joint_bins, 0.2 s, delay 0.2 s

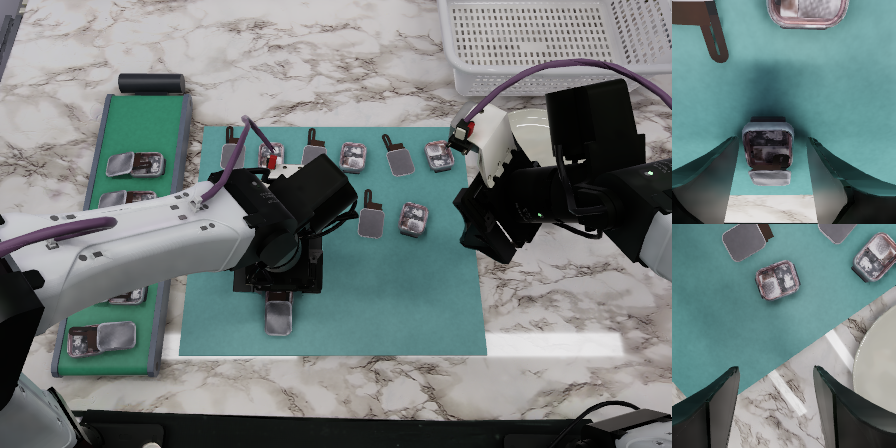R joints 15 77 51 -33 -24 -34, 277 -170 110, 34 53 -78, 83 -55 -1, 59. L joints -49 102 62 -40 -10 -48, 217 73 21, 24 1 -97, 1 -100 -1, 55. Camera 7 3 704, 40 0 -92, 2 -100 1

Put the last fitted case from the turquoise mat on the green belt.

128 128 128 128 128 128 172 128 128 128 128 128 128 80
